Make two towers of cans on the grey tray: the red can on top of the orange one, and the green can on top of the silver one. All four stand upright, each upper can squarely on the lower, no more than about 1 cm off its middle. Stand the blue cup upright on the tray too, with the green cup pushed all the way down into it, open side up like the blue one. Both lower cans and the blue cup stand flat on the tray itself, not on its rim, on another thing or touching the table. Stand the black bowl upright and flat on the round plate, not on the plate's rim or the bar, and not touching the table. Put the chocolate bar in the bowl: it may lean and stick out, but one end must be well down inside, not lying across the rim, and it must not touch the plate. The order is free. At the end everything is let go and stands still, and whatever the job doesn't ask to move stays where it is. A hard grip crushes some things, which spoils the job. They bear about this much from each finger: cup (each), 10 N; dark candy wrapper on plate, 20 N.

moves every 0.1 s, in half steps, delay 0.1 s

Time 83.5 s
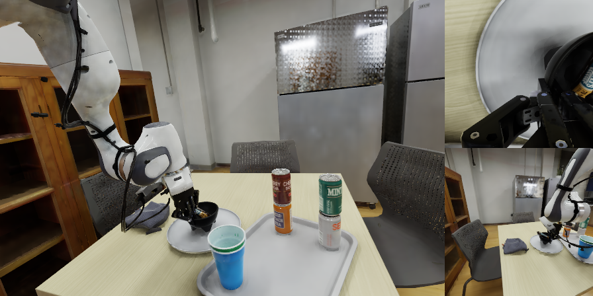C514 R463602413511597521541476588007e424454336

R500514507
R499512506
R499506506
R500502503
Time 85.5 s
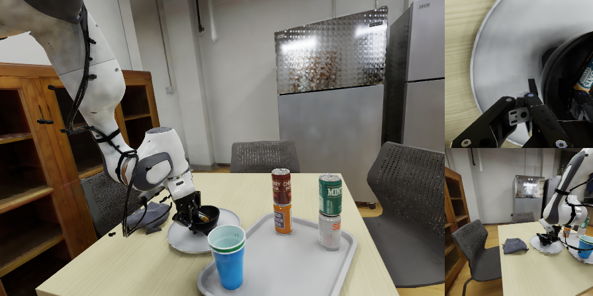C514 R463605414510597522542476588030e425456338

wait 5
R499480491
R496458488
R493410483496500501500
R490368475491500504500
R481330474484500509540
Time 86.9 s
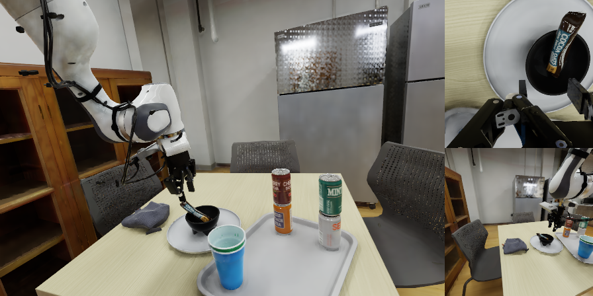C514 R461570412504599513540487590058e420440317

R504330482476506508529
R509370489478506504520
R511404492482506499512
R513448493484506495500
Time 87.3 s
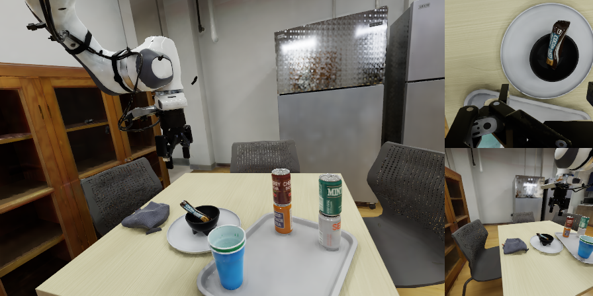C514 R459549411497600506541496591086e423435305

R515476494487506492500
R517492493489506491500
R517496493490506493500
R518496494491506491500
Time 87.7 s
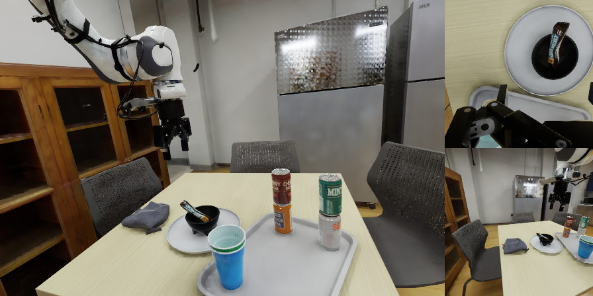C514 R459545411496600504541498591087e423435304

R516496495491506491500
R516496498493506493500
R511498502494504495500
R508502504
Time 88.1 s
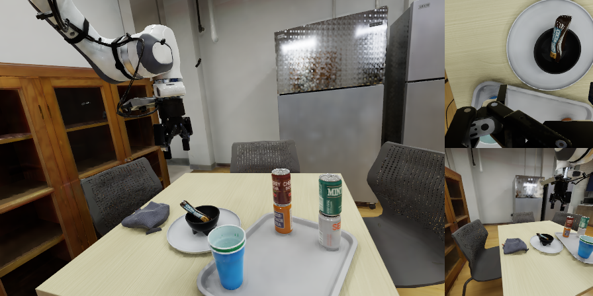C514 R460544410499600500543500590087e423435304

R505504504
R502504503
hold
hold
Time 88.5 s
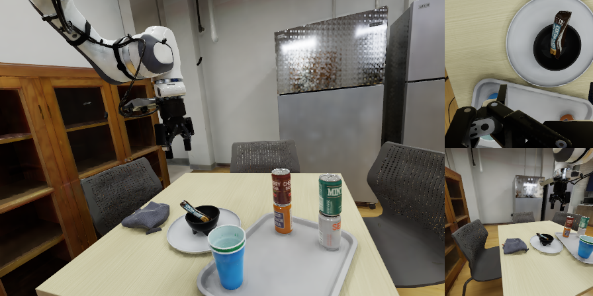C514 R461545410500600499543501590087e422435306

hold
hold
hold
hold
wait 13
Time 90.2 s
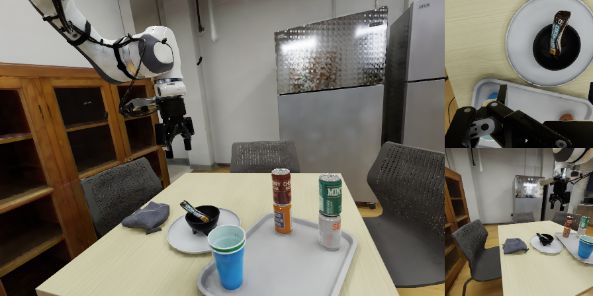C514 R461544410500600499543501590087e422435306

R498502497
R499502498
R499502498
hold
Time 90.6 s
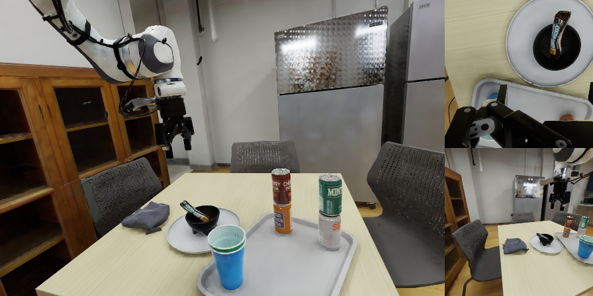C514 R461544410500600499543501590087e422435306

hold
hold
hold
hold
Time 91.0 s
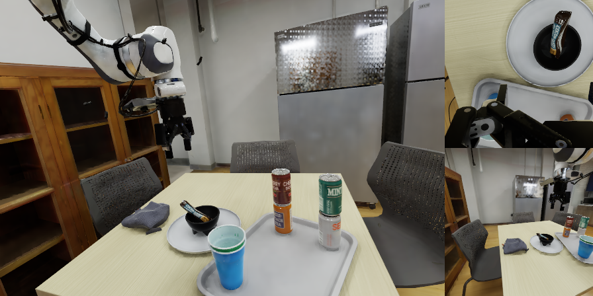C514 R461544410500600499543501590087e422435306

done
